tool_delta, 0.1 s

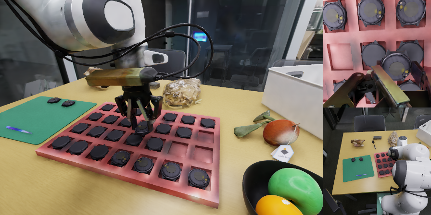R -60 266 383, 9 99 -12, -92 13 37, 46. Camera 330, -1 47 88, 100 2 0

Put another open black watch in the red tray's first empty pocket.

R502460505501501494460
